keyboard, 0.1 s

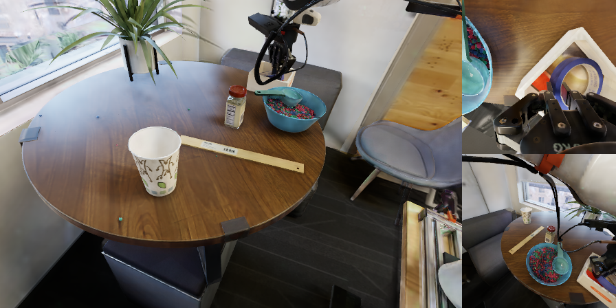R 184 336 779, 2 100 -1, -35 2 94, 21. Camera 390, 7 66 74, 100 -10 0

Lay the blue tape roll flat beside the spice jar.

> r2 x20
